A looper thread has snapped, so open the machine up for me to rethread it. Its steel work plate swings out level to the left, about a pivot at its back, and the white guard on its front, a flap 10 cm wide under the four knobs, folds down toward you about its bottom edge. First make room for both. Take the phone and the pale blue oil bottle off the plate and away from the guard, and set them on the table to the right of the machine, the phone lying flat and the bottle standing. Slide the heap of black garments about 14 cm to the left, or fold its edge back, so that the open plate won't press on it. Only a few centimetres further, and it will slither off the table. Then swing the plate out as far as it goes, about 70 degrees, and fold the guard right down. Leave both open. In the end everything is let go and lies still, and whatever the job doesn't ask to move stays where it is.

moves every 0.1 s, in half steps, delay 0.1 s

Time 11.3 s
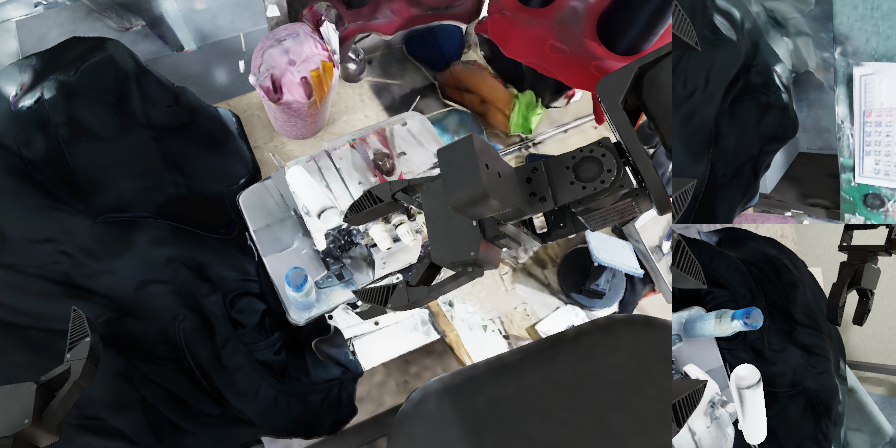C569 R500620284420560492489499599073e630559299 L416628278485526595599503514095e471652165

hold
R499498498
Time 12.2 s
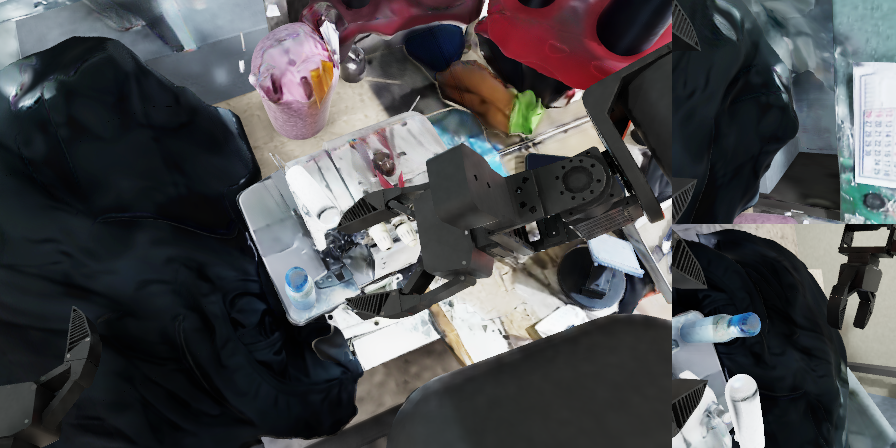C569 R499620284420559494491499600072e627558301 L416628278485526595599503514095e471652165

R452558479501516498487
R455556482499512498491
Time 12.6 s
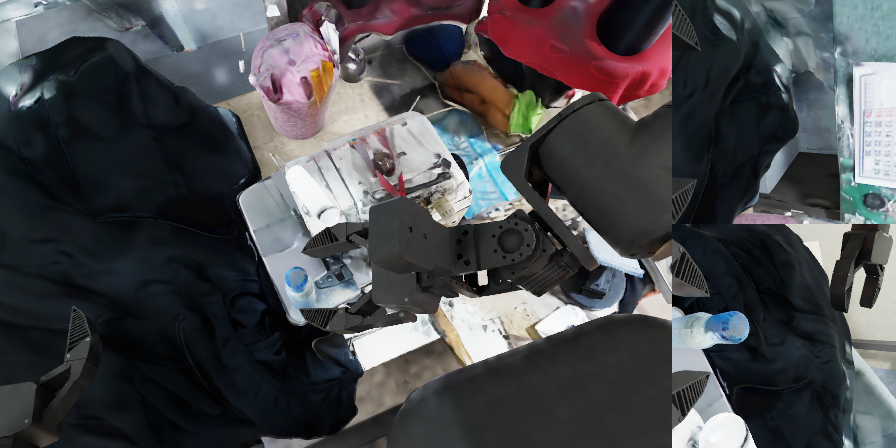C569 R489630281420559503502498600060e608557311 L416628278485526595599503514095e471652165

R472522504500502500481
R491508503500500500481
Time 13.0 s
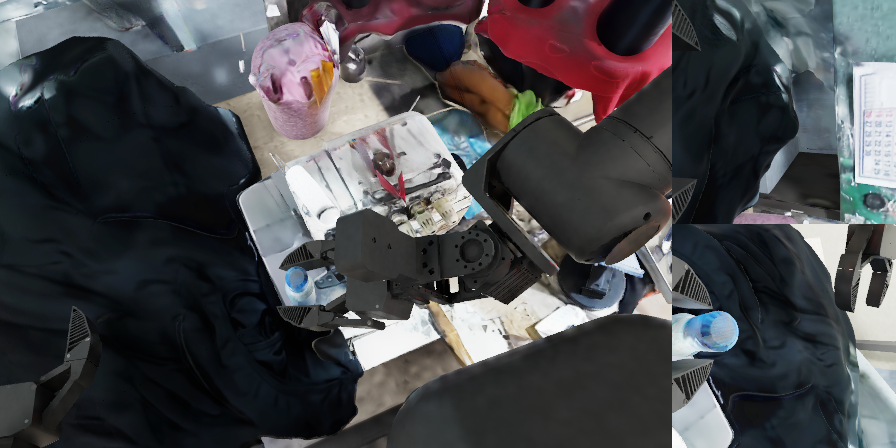C569 R484634281420560503503498600040e601558314 L416628278485526595599503514095e471652165

R501500504500500500481
R501500504502500501481
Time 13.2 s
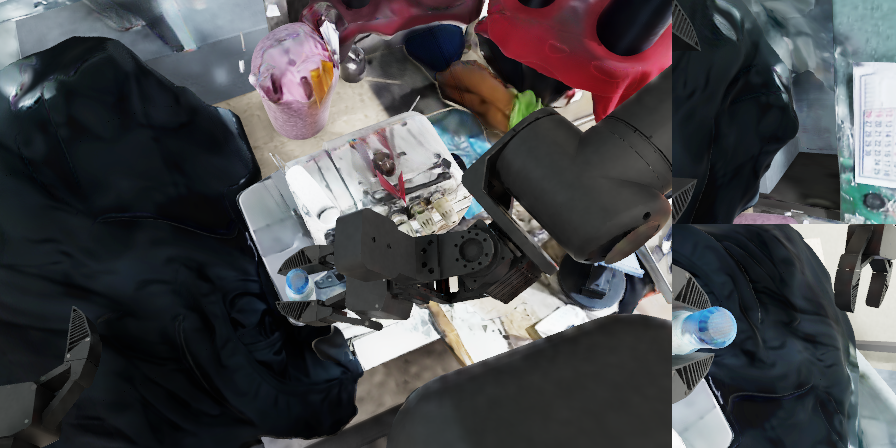C569 R484634281420560503502499600031e601558314 L416628278485526595599503514095e471652165

R499500502502500501481
R499500502500500500490
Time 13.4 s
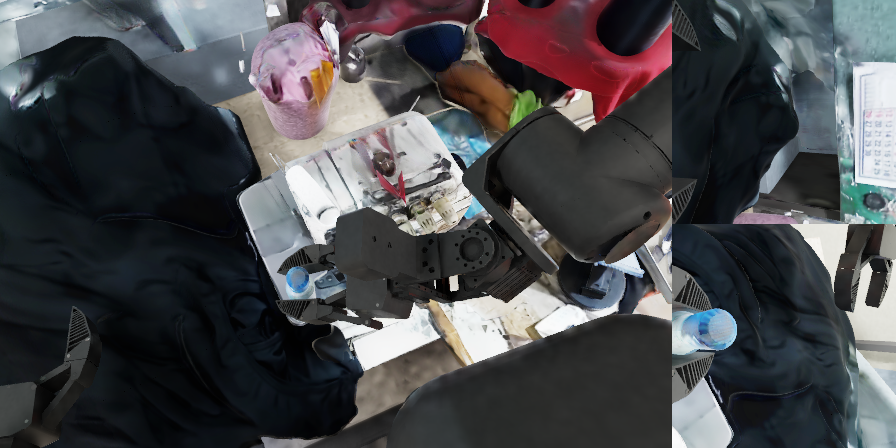C569 R484634281420559503502498600031e601558314 L416628278485526595599503514095e471652165

R500500500500500500490
R500500500500500500490
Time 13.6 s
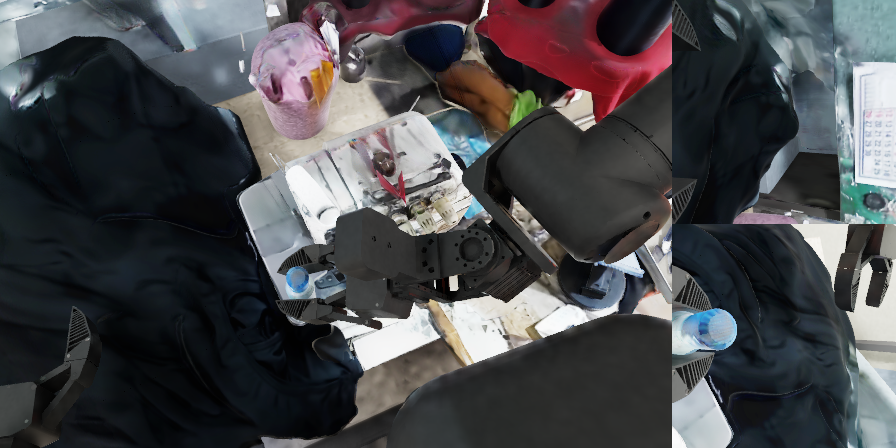C569 R484634281420560503502498600031e601558314 L416628278485526595599503514095e471652165

hold
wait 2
R517484491500496500490 L521496536483490495484
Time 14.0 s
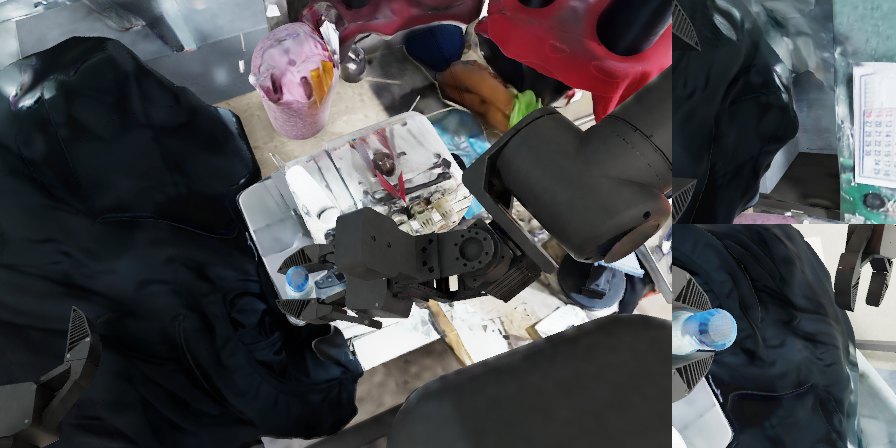C569 R484634281420560503502498600031e602558314 L416628278485526595599503514095e469652167

R517484491 L521496536483490495484
R506490495 L520478525495498503487e455512553
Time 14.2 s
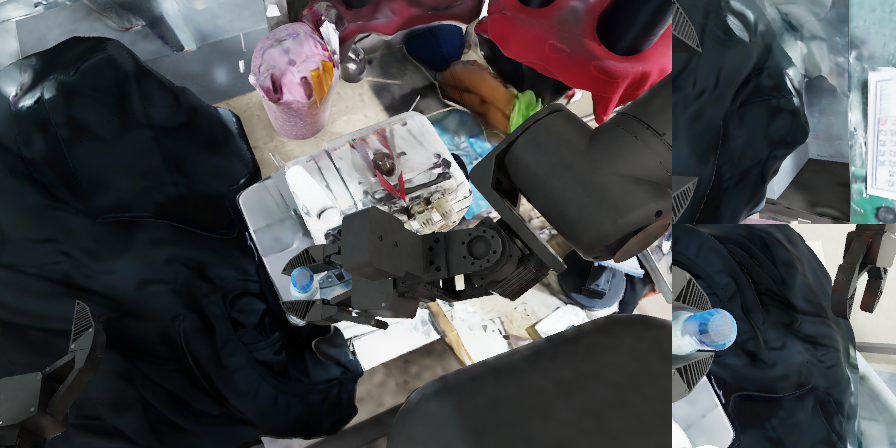C569 R486633280420560502501498600031e603558313 L417630280483533593598501518089e466653171

L506486508501500502494
hold
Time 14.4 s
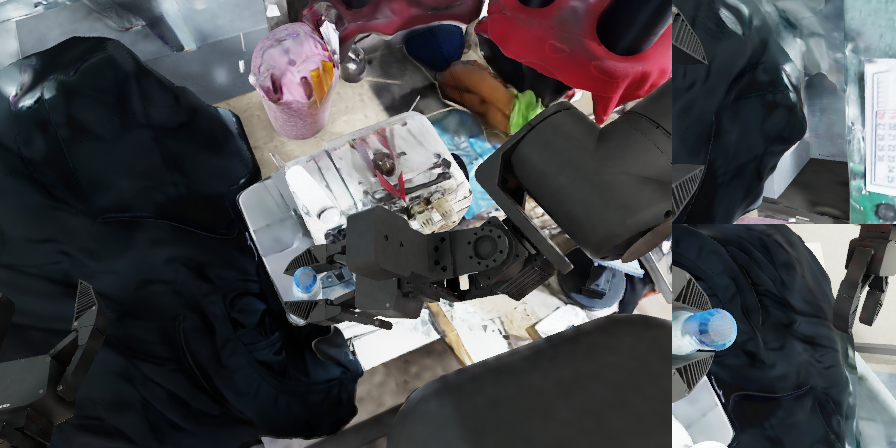C569 R486632280420560502501498600031e604557313 L418628282482534592598502518079e462655176

hold
hold
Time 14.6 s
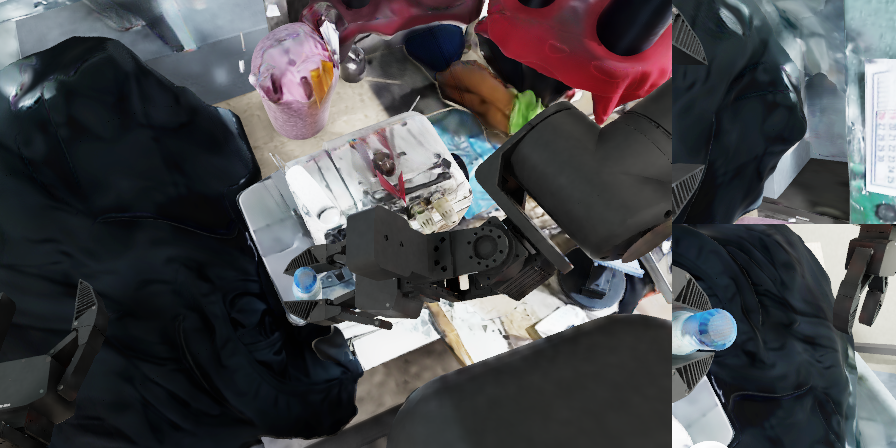C569 R486632280420560502501498600031e604557313 L418628282482534592598502518079e462655176

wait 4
R533490487497484503490 L480488538492500498488
R566478474496468505490 L462476578483500493488
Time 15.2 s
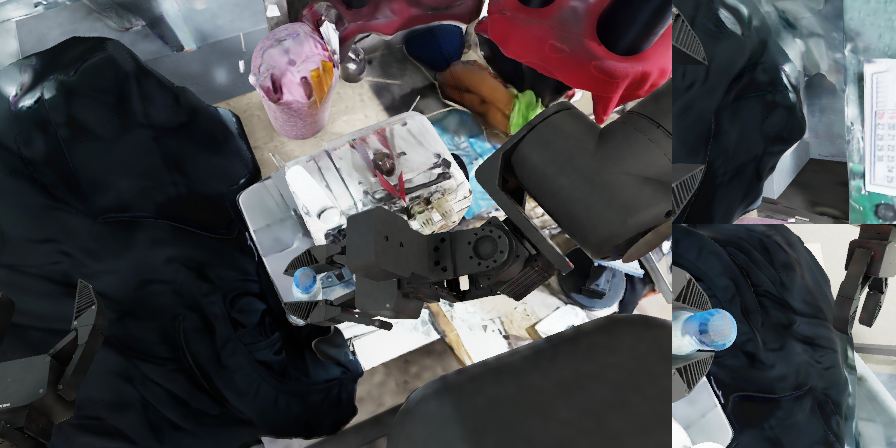C569 R488631278419559496494499600031e610558311 L417629284482538591598501519077e456654181

R591478496497470503490 L480458594479498494476
R600478516499472504490 L492470589468490488482e274344536
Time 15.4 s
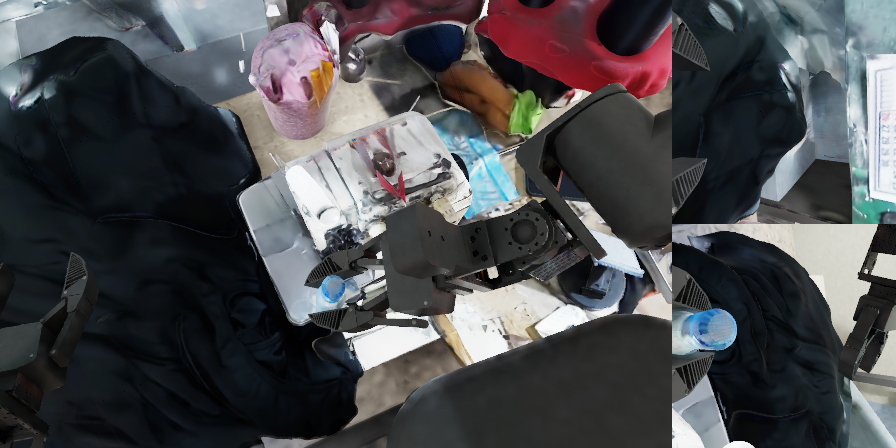C569 R495629276420558487484500599031e620561306 L416626290483538591598502518068e447652186

R606482536499476502490 L529470590453484482473e252278531
R609486548499480502490 L554478585437474474480e255228557
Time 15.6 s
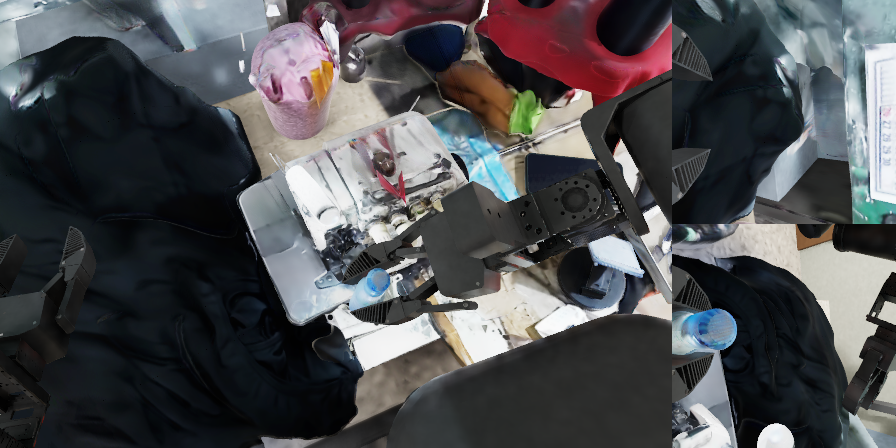C569 R510627278422558475470501595031e639571294 L420622300485539591599503515051e432644190

R606494557501490502490 L566508570418458469472e295232617
R605500559 L559542553397444467480e348244663
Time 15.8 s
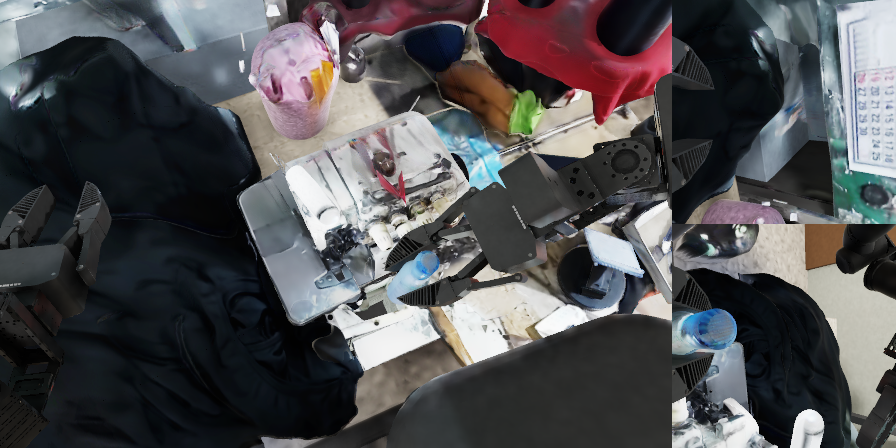C569 R522627284424558471464500593031e649585281 L431614310492542590599498510035e420632196

R605506559499506502490 L542572534383436471475e392226670
R606512564499510504490 L534586525377434479483e433214674
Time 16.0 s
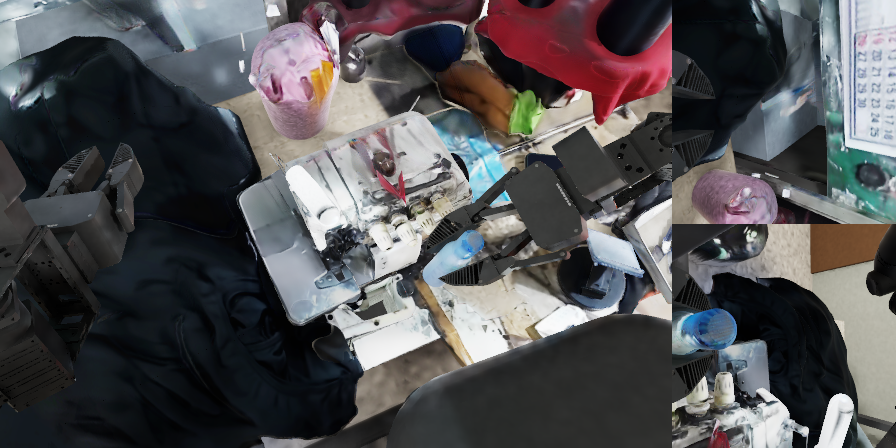C569 R530627288424558471464500593031e653596271 L439613316495550586599492511024e413623204

R602524564498514501490 L526594518377434486486e470214668
R595534565498516501490e503532413 L518598518379434492492e506236671
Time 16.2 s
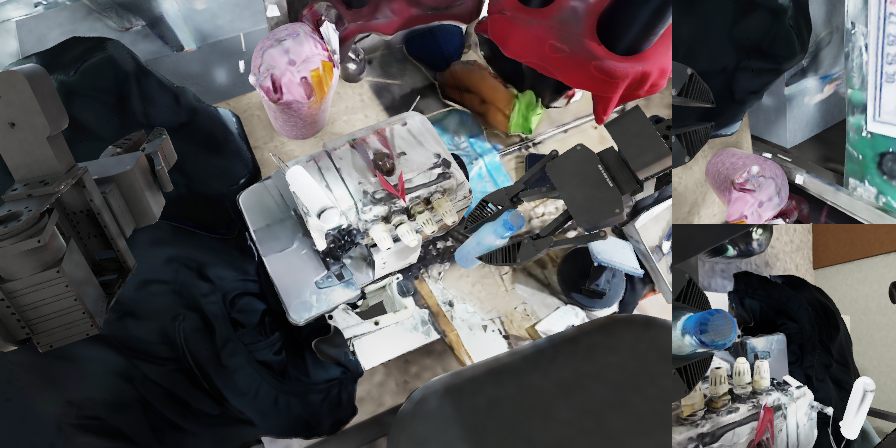C569 R544630296422557474468499595031e654607257 L452617321499568574598485515010e409609218

R583546565498518501490 L511602520385436499491e534274663
R576560567498520499490 L509596526399444503495e559316656
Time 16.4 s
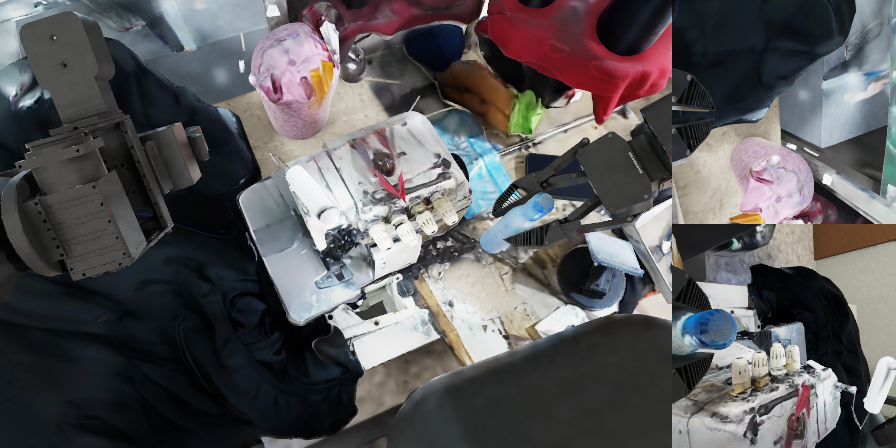C569 R550633301421557478472499596031e654609251 L457621323499580560596484523003e409599226

R564566557498518499490 L515588532417454506500e575366640
R556570550498518501490 L528570540443470503500e582422617
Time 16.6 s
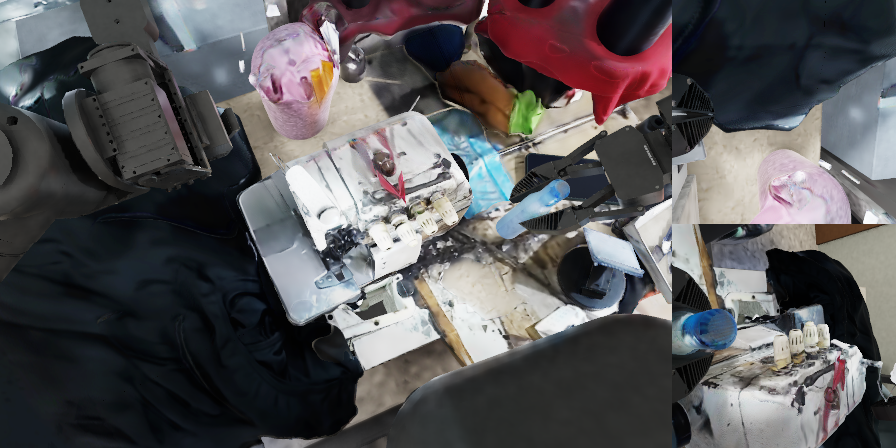C569 R559640309420558485480499598031e654610246 L462633326494597525590495544000e416585243

R536574534496510501490 L544556541468488496500
R519578518496504501490 L557554538474494488500
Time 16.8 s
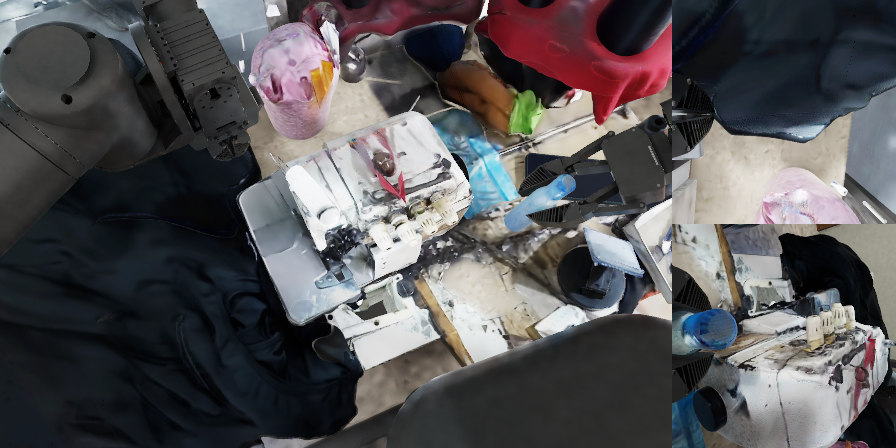C569 R563647313419557487484499599031e654611245 L466638330494599513588499548000e424580253

R506546506 L537536522483496493500
R502516501 L508518507494498498500
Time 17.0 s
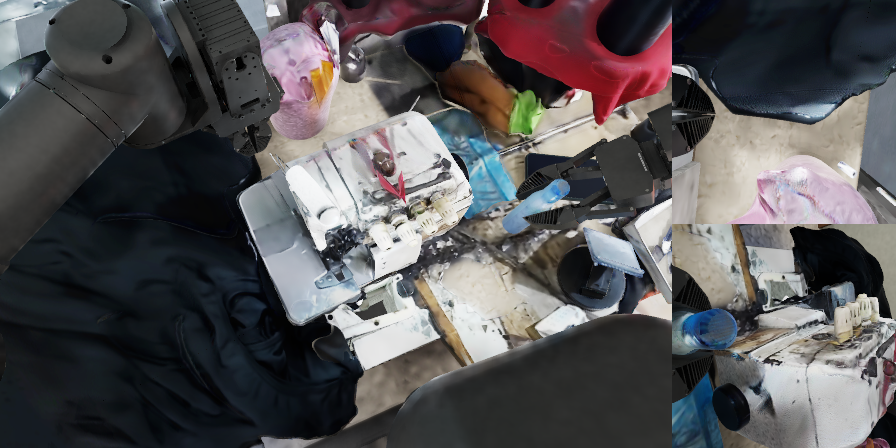C569 R564652314419557487484500599031e654612245 L471641333496600507587500549000e428581257

L498504501
hold
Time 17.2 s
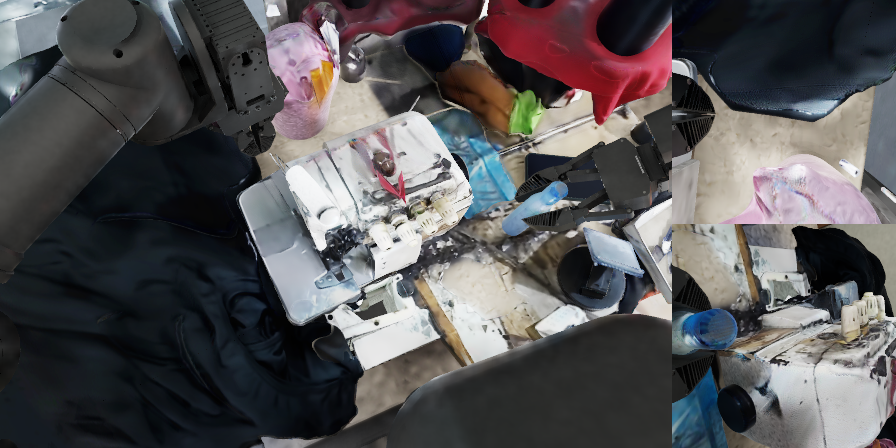C569 R564653314419557487484500599031e654612245 L471642333497600506587500549000e429582258

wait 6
R500510500
R502520501
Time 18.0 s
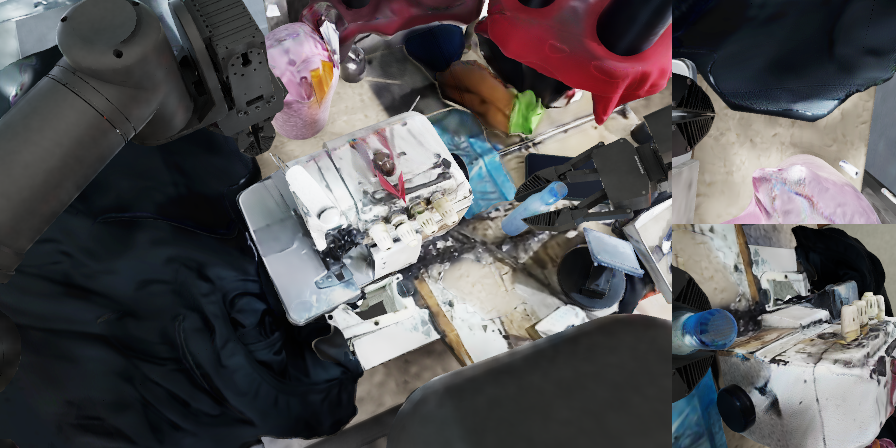C569 R564653314419557487484500599031e654612245 L471642333497600506587500549000e429582258

R502516501
R500510500
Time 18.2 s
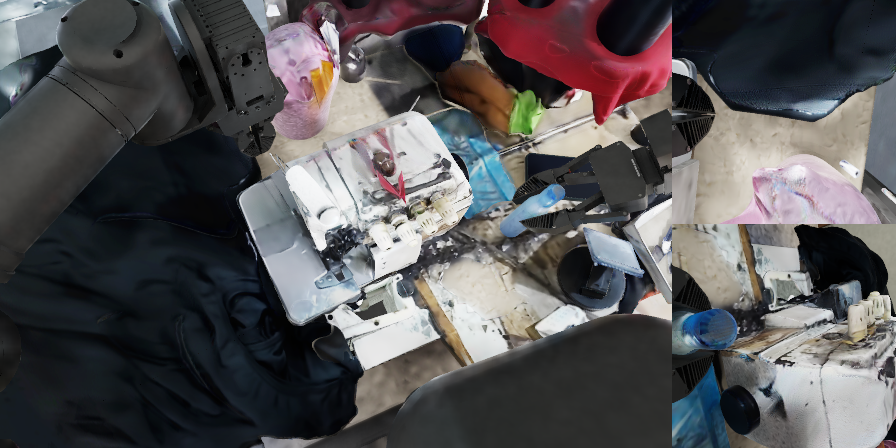C569 R564656314419557487485501599031e653612245 L471642333497600506587500549000e429582258

R500504500500500500526
R500502500500500500526
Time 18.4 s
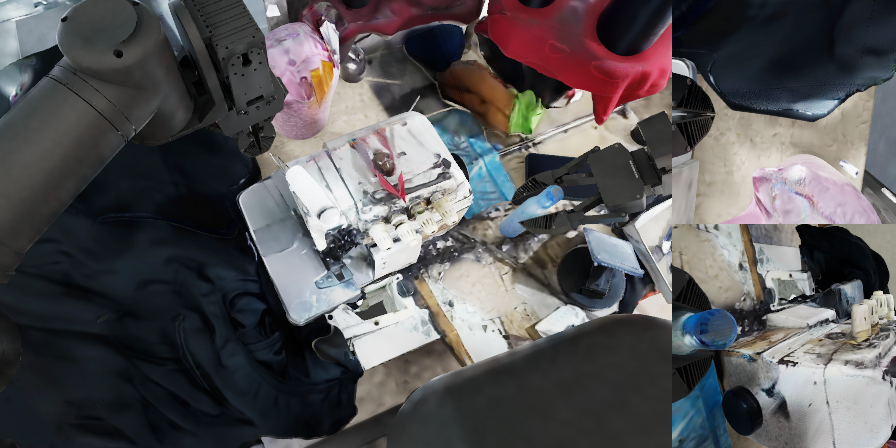C569 R564656314419557487485500599034e653612245 L471642333497600506587500549000e429582258

R500500500500500500521
R500500500500502500508
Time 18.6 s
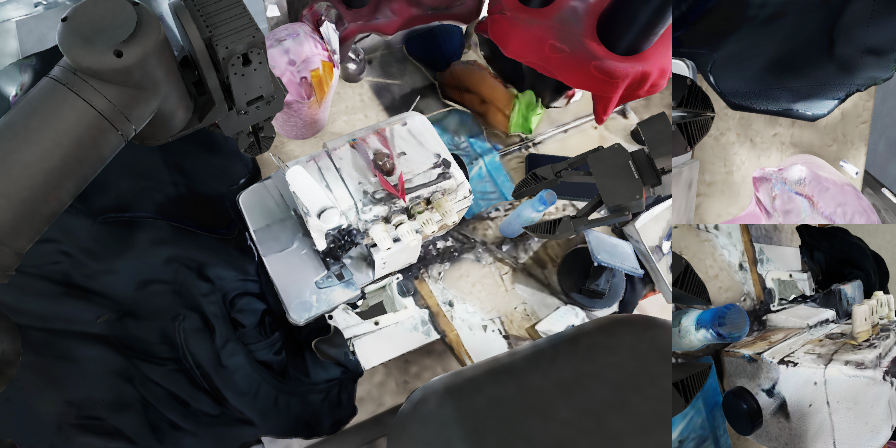C569 R564656314419557487484500599051e653612245 L471642333497600506587500549000e429582258

hold
hold
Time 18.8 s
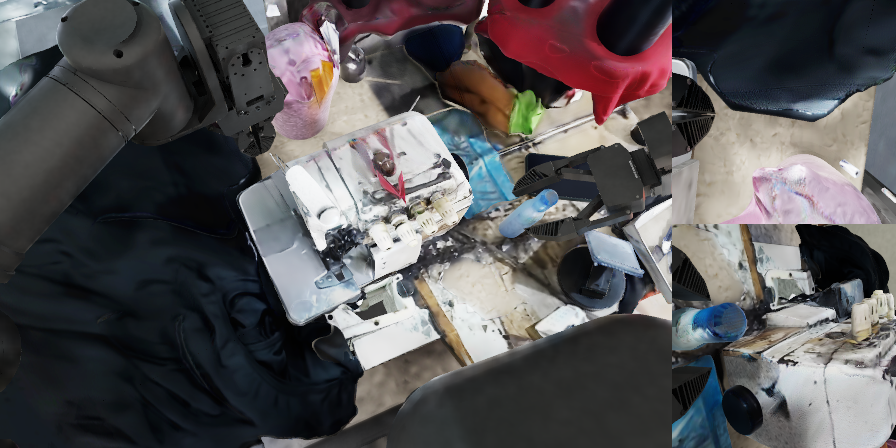C569 R564656314418556488485500599055e653612245 L471642333497600506587500549000e429582258

hold
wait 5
R511464499501500498512 L510534509500494500500
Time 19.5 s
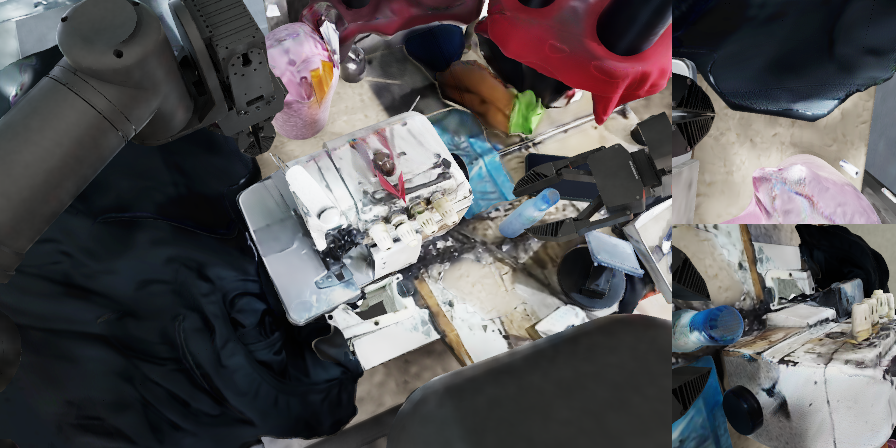C569 R564656314418557488485500599055e653612244 L471642333497600506587500549000e429582259

R520426498501500498512 L519568518500488500500
R521404494503500497516 L523586513498488499500
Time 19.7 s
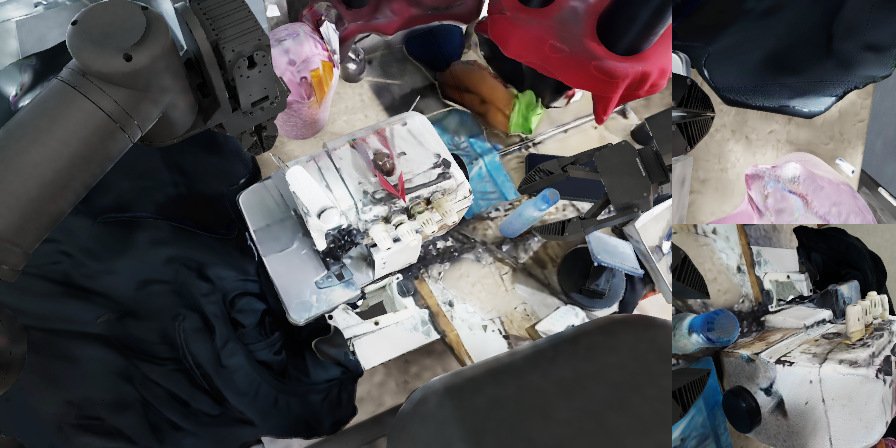C569 R566652313419557487485501599060e654612244 L472646335497600507586499552000e430584259

R522404488502502492510 L517582512498490499500
R520400477505504485507 L510576507498494501500
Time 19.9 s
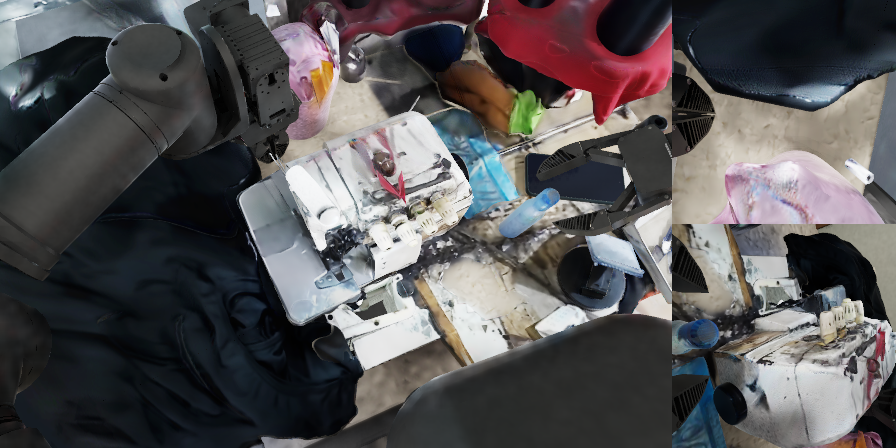C569 R569639312420559488486502599071e654610242 L475657337497600506583499556000e433588261

R516396467506504479500 L508572502
R507436477506502487500 L495560496
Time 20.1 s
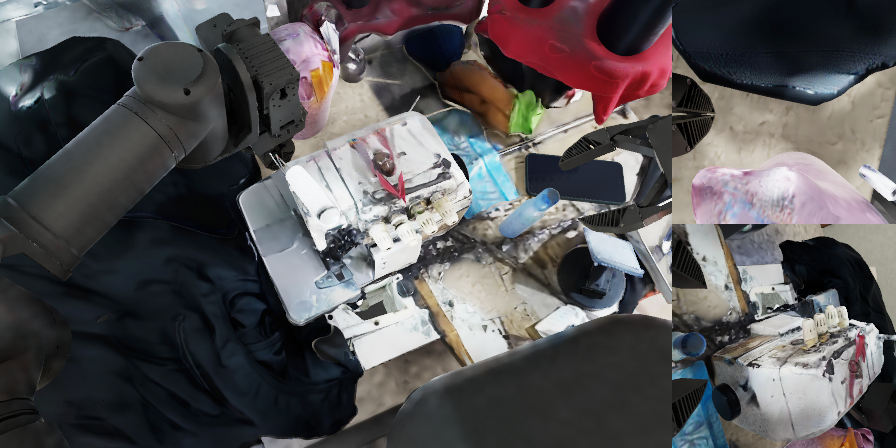C569 R570629308425565490488502599073e655608241 L476664338496600506583500556000e435591262

R501480496506500495500 L484550491500502500500
L468528482
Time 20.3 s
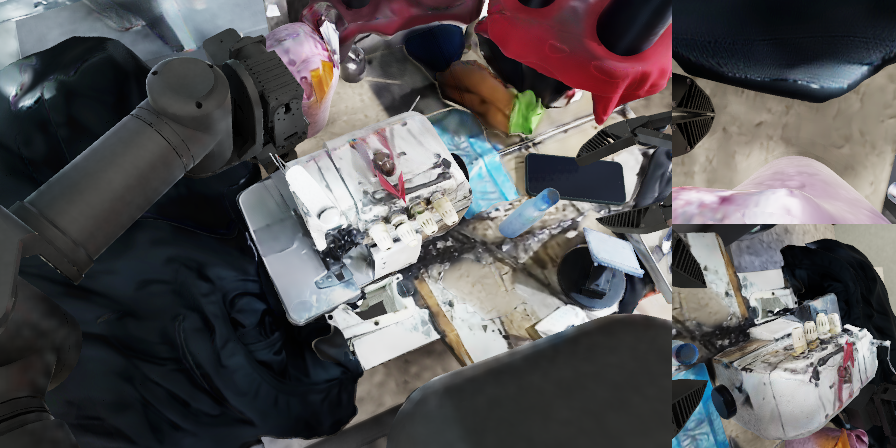C569 R571627308426566491488500599073e655607241 L476668337497600506583499556000e435593262

L456514474
L443508468497500503500
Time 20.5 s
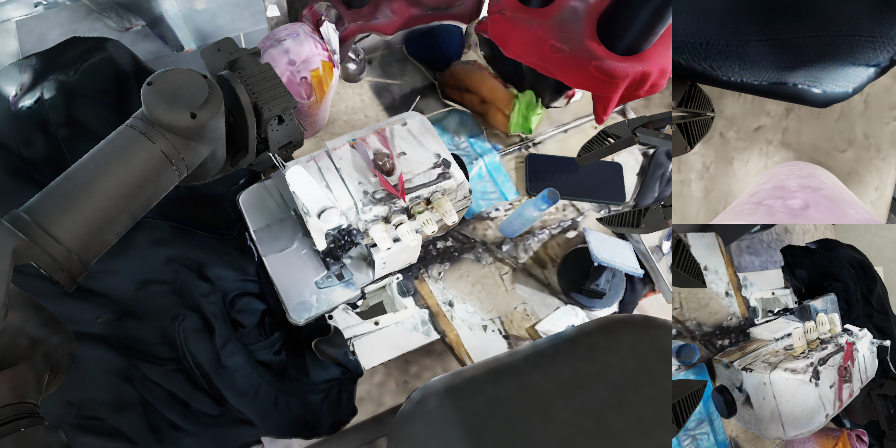C569 R571627308426566491489500599073e655607241 L474670336498600507584498555000e432594260

L437508466
L439506467499500504500
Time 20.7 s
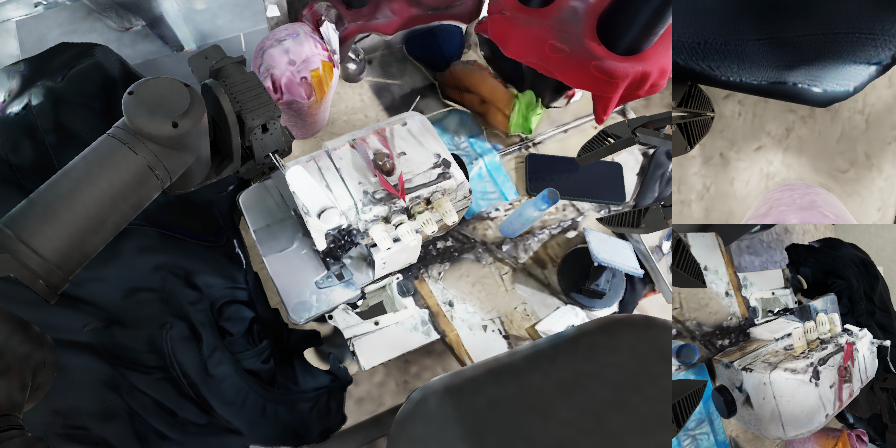C569 R571627308426567491489500599073e655607241 L470670333498600507584498554000e429594258

L441504467
L441502467499500504500
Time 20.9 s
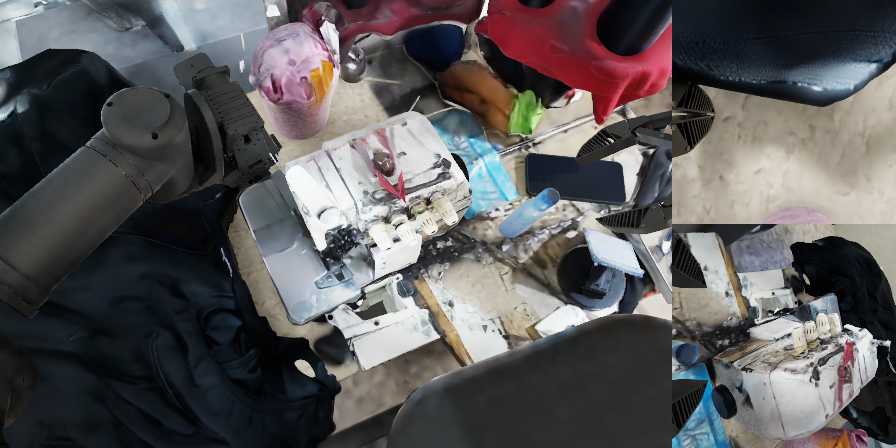C569 R571627308426567491488500599073e655607241 L466671330498600507584498553000e425594254

L440502469
L440500469499500504500
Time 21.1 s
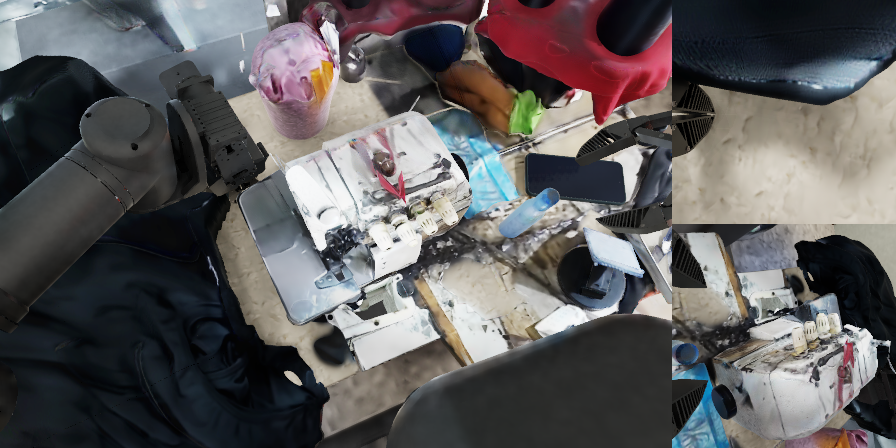C569 R571627308426567491488500599073e655607241 L460671326498600507585498553000e422593250

L441500467
L442500466499500504500
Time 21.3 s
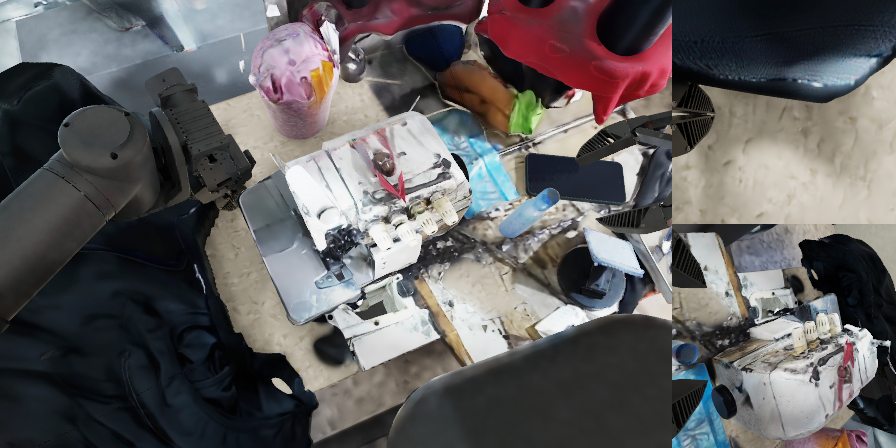C569 R571627308426567491488500599073e655607241 L457671324498600507585498552000e419593248

L442500464
L443500462
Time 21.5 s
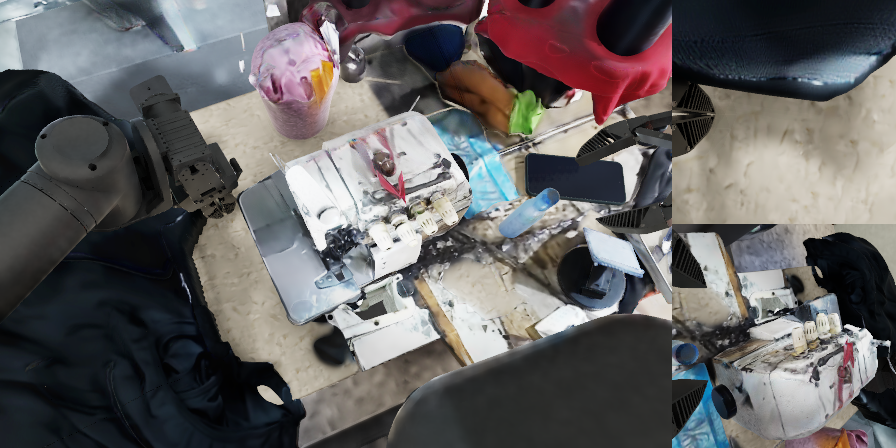C569 R571627308426567491488500599073e655607241 L451671320498600506586498551000e416592243

L445500462499500504500
L445500460
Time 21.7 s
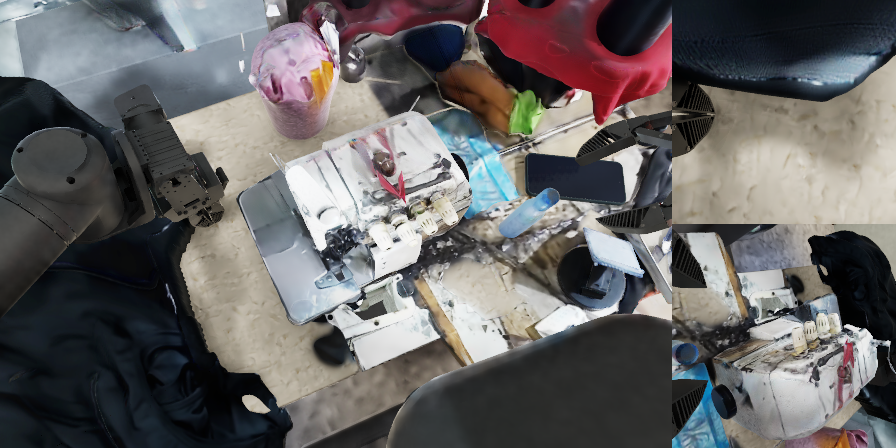C569 R571627308426567491488500599073e655607241 L447671316498600506586499551000e413592239

L445500460
L459500475
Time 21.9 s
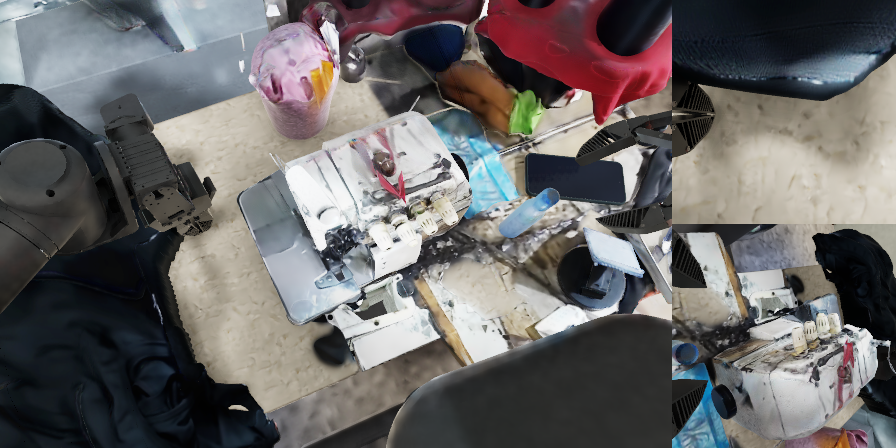C569 R571627308426567491488500599073e655607241 L444671314498600506586498550000e412592237

L478500491
L490500499
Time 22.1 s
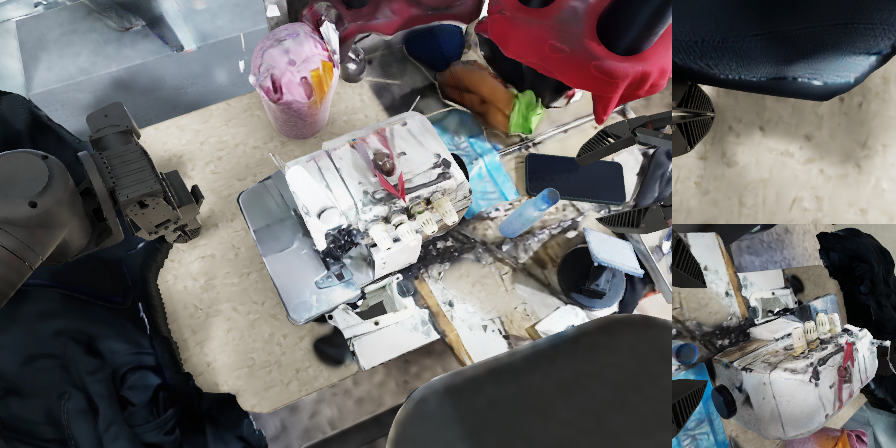C569 R571627308426567491488500599074e655607241 L441671312498600506586499551000e411592234

L490500499
L490498499
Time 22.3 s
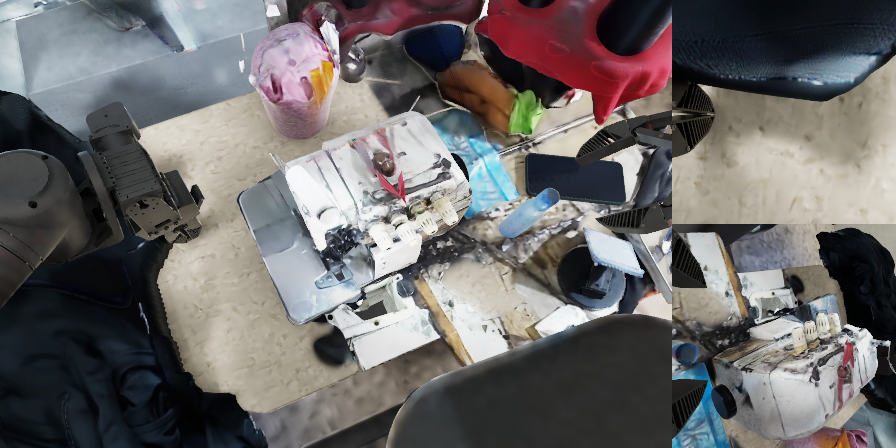C569 R571627308426567491488500599074e655607241 L441671312498600506586499551000e411592234

L490498499
L492500500
L492500500
L492498498
L492498498
L492500500
L492500500
L492500500
L492500500
L492500500
L506466500
L519430499
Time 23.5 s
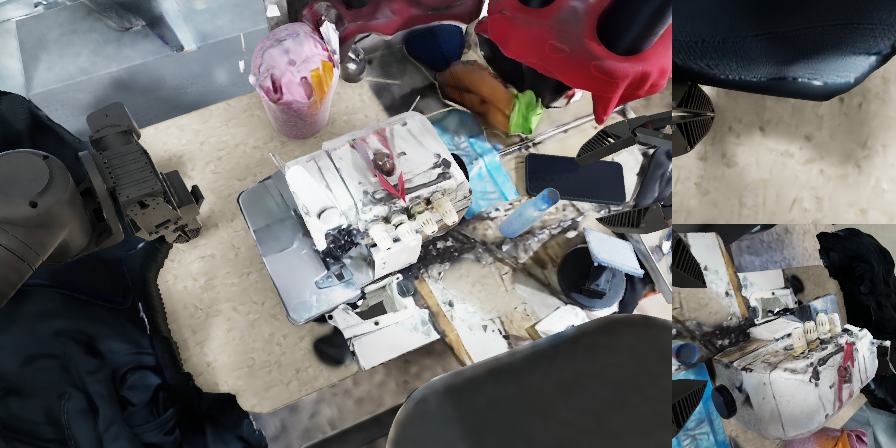C569 R571627308426567491488500599073e655607241 L441670311497600505586500551000e410591234

L530418490504510501500
L540428479509520498500
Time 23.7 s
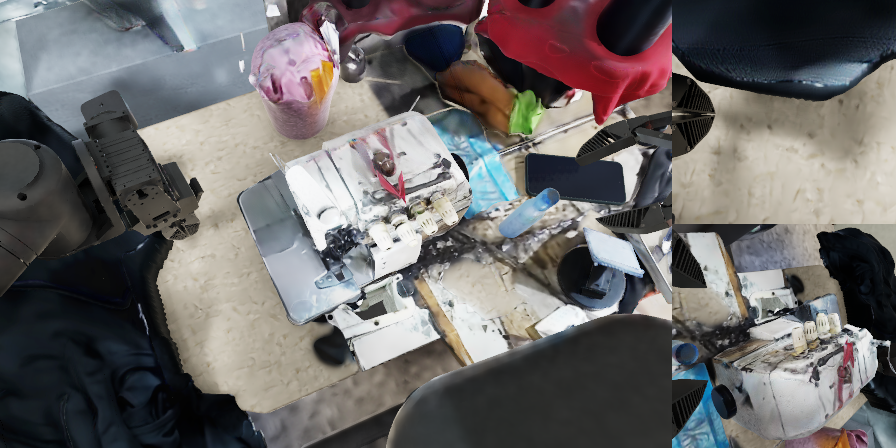C569 R571627308426567491488500599074e655607241 L444661310496600506587501550000e410588233

L546444453511532499500
L546452437512542502500
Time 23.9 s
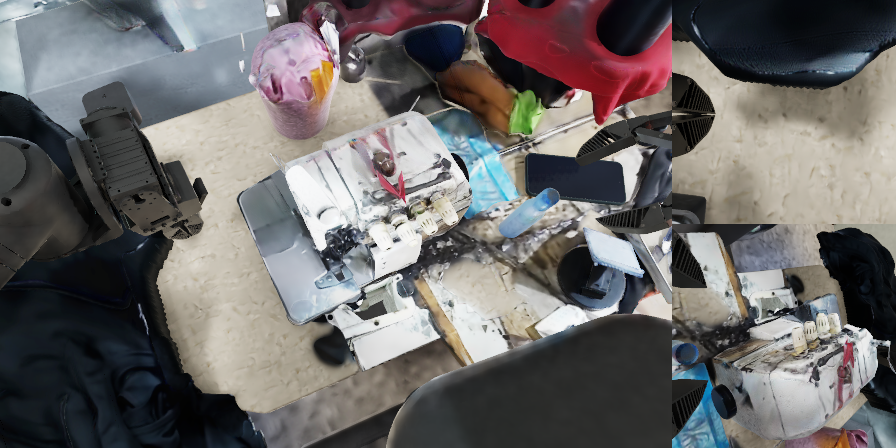C569 R571627308426567491488500599074e655607241 L448655306496599510591499540000e408586229

L549456427514548502500e481468444
L551456428515548500500e484468443
